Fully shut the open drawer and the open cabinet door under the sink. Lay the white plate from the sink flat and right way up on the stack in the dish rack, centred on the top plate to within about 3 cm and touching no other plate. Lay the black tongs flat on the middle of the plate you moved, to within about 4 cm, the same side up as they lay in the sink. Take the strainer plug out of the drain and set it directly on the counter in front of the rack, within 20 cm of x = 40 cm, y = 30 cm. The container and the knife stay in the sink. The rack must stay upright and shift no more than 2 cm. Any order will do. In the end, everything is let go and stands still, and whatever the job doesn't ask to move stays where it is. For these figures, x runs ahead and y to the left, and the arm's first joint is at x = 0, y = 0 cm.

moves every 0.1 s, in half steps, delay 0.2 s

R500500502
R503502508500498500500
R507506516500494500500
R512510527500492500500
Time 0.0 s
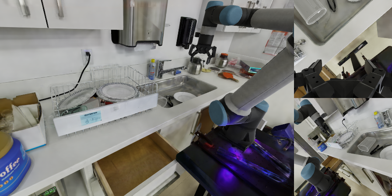C530 R584555458500600502600500493085

R517516539500488498500
R523520551502484498500
R530526562502480498500
R539530574502476498500
R547538581502472498500
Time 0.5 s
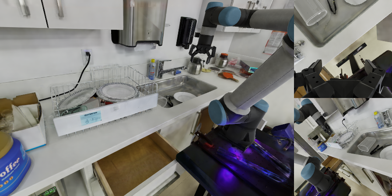C530 R586556462500600503600500498085

R556544589500470496500
R564548596500466496500
R575554601500464494500
R585558605500462494500
R595564608500458494500
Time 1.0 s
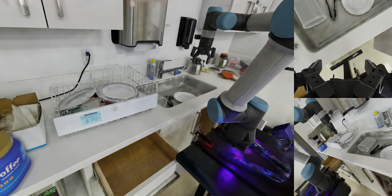C530 R593560475501600505599498513085

R607568607500456494500
R617572607499454492500
R629576604499452492500
R639580599499452490500
R650584594499450490500
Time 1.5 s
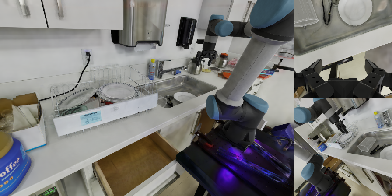C530 R607568491503600507594495534085

R660588588499448490500
R668592579497448490500
R675596571495446488500
R682598560495446488500
R686600548495446488500
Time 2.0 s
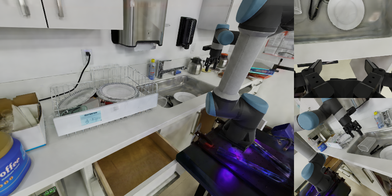C530 R629579506506599509581490557085

R691602536493446488500
R692602524493446488500
R693604511491446487500
R693604501491446487500
R690604490489448487500
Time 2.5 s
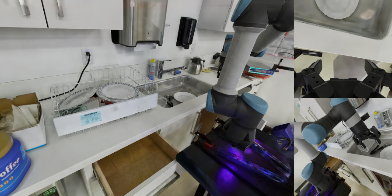C530 R657592514510599510561486578085

R685602478489448489500
R680602468487450489500
R674600459487452489500
R665598451487454491500
R657596444487454491500
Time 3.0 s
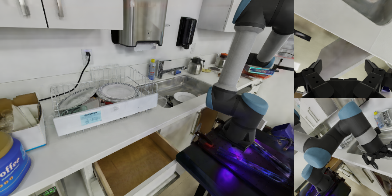C530 R686606514515598509537486592085

R648592438487456491500
R638588433486458493500
R628584432486460493500
R616580430486464493500
R604576431488466495500
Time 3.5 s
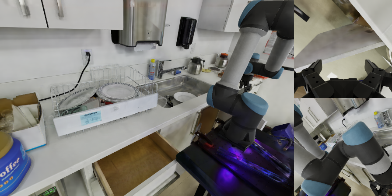C530 R710619507519598507513490599085

R592570432488470495500
R582564435490472497500
R570558439490476497500
R559552446490478499500
R547544453492482499500
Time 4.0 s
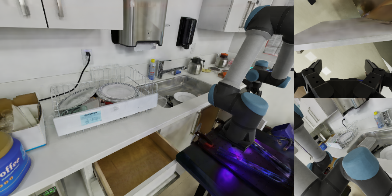C530 R726628497522598505496496600085

R534536462494486498500
R522530470494490500500
R511522479496494500500
R503518484
R499514488
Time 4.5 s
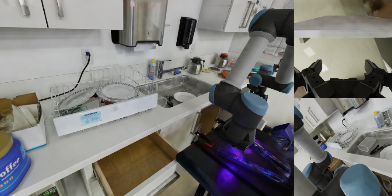C530 R734633492523597504487499599085

R497512490
R495510492
R496510494
R496510494
R496508496
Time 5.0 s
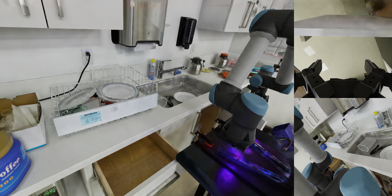C530 R734634491523597504485500599085

R498506496
R498502498
hold
hold
hold
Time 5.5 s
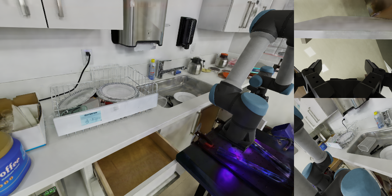C530 R734635490522597503486500599085

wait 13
R500506502500500500460
R500514502500500500460
R500522502500500500460
R498530500
R496536500500502502460
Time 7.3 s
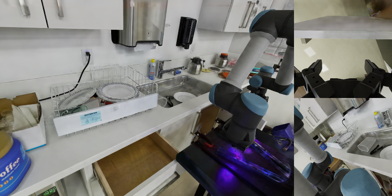C530 R734635490523597503486500599078

R496540498500502502460
R494544498500502502460
R492546497498500502460
R492548497498500502468
R490548497498500502482
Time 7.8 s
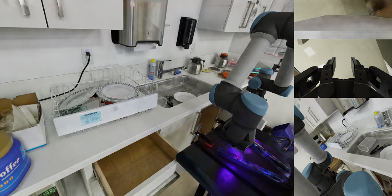C530 R734639490523597504486499599025

R490548495498500502494
R490544495498500502495
R486542495
R482540493
R478540493
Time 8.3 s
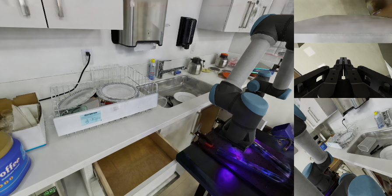C530 R734643491524597504486499599001

R478534493
R478528493
R476524494
R478520493
R478518493
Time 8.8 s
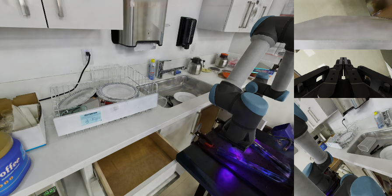C530 R732647490524597504486499599001

R478516493
R480514493
R480514493
R480512493
R480510493
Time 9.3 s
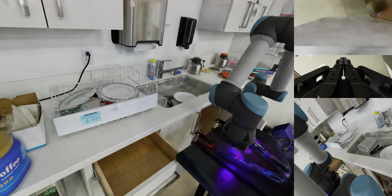C530 R730648490523597504486499599001

R482510493
R482508495498502502499
R482506495
R482506495498504506499
R480504495498506506499
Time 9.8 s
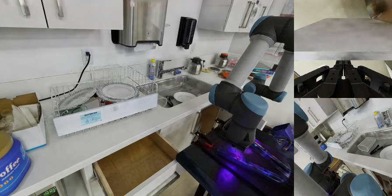C530 R728648490523597503487500599001

R478504493499506510499
R476502494499508510499
R472502494499510514499
R468502494499512516499
R472500496499510514499
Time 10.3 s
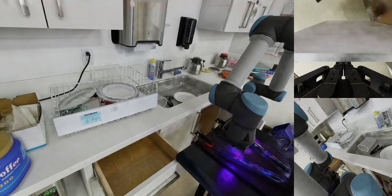C530 R726649489520598502490500599001

R472500496499512514499
R472500498499512516499
R470498498499514516499
R468498498499514518499
R466498498499514518499
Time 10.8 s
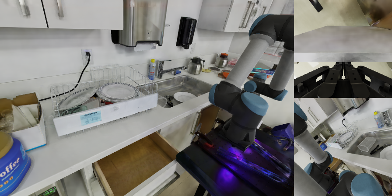C530 R721649488512599501496500600001

R468498498501514516499
R470498498501514516499
R470498500501514516499
R468500500501514518499
R468500500501514518499
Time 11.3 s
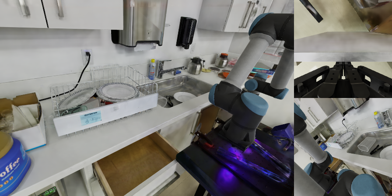C530 R716649488503600500503500600001

R466500500501514520499
R470500500501514518499
R470500500501514518499
R470500502503514518499
R468500502503514518499
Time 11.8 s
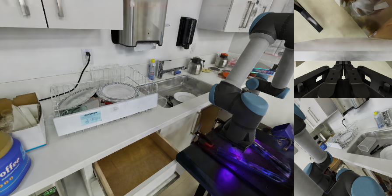C530 R711650488494600501510500600001

R468502502503516518499
R468502502503516518499
R468502502503514516499
R468502502503514516499
R466504502503514518499
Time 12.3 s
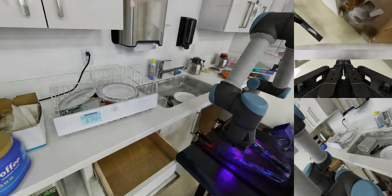C530 R707650489485599503517500599001

R466504504503514518499
R464506504503516518499
R464506504503516518499
R466508502503514518499
R466510502505514518499
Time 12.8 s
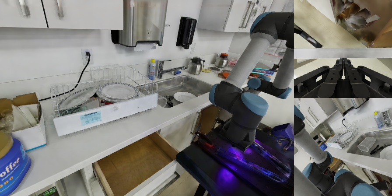C530 R702650490478597506524500597001

R464512502505514518499
R464514502505514518499
R462518502503514520499
R462520502503514520499
R462520502503514520499
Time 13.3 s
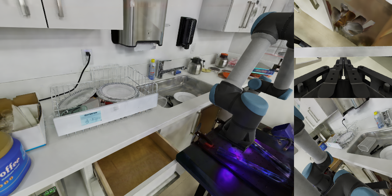C530 R698650491471595511531499595001

R462520502503514520499
R462522502505514518499
R462522502505514518499
R462522504505514518499
R462522504505514520499
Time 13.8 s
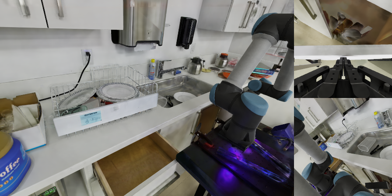C530 R694652493464592516538499592001

R464522504505512518499
R464520504505512518499
R464520506505512518499
R464520506505514518499
R462522506505514518499
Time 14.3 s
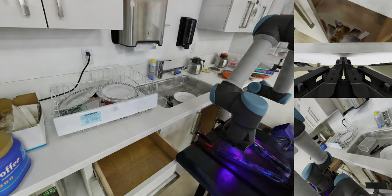C530 R689654494458588522544499590001

R462522508507514518499
R464520506505512516499
R464520508507512516499
R466520508507512516499
R464520508507514516499
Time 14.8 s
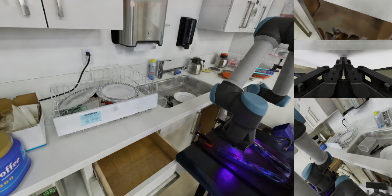C530 R685655496453584528550499587001

R464520508507514516499
R465520510507514518499
R466518508505512516499
R467518510505512516499
R467520510505512514499
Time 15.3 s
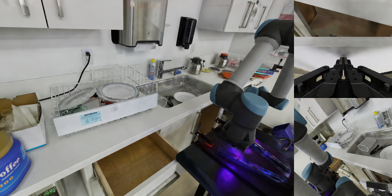C530 R681657498450579535556498583001

R467520510505512512499
R467520512505514512499
R465520512505514512499
R467518512505512512499
R467518512505512510499
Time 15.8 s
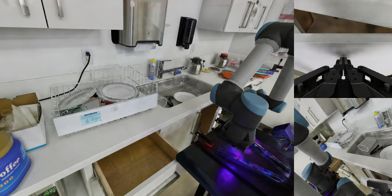C530 R677659501448575541561499579001

R467518512502512506499
R467520514500512504499
R465520514500512504499
R465520514498512504499
R467520512498512504499
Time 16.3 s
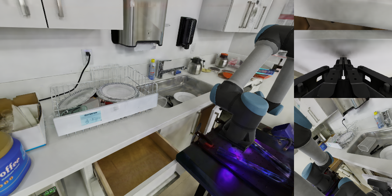C530 R674660503449573546566499575001

R467518514498512504499
R467516514498512504499
R467514516498514502499
R467512516498514502499
R469512514498512502499
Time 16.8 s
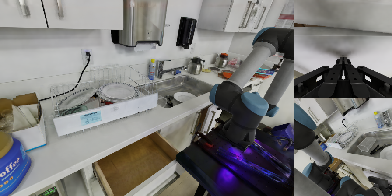C530 R670662506452572550571499571001

R471512512498512502499
R473512510498510504499
R475512510498508504499
R476510508498508504499
R476510508498506504499
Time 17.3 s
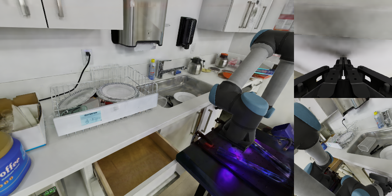C530 R667662509455572553575499566001

R480510505
R480510503
R482510503498504502499
R482508503
R484508503
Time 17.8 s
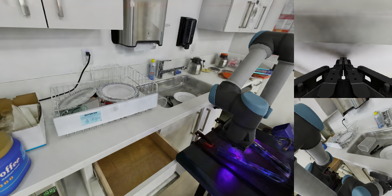C530 R665662511457572554577499563001

R486508501
R486508499
R486510499
R486510499
R486510499498502502499
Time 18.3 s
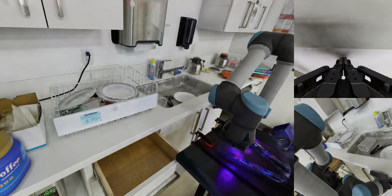C530 R664662512457572555578499562001

R488510501
R488510501
R488510501
R500500500500500500499
hold
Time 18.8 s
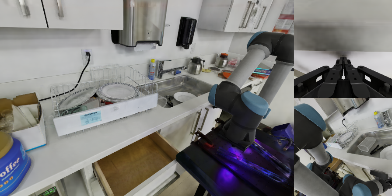C530 R664662513458572555579499562001

R500500498
hold
R516462475500500500527
R533426452500500500527
R528384438496504498527
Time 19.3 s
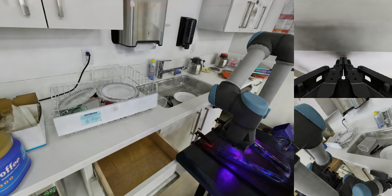C530 R664662513458572555579499562001

R520356435492506497527
R492338444486510493513
R467330456481514489500
R440330474479516487500
R445372484483512491500
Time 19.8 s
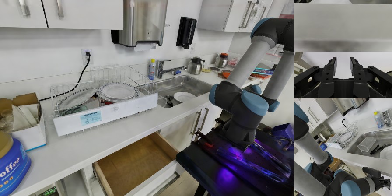C530 R667645505460575554580499560028

R431376494483512491500
R416382507483512491500
R399376521481514491500
R384374532479514489500
R406402528485512491500
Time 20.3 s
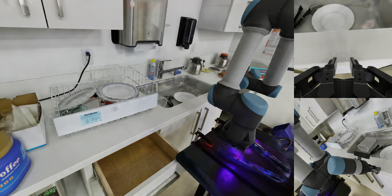C530 R659624504468581549584500554028

R400402533485510491500
R396400537485512491500
R385390544483512491500
R375382548483514491500
R400406537488510493500
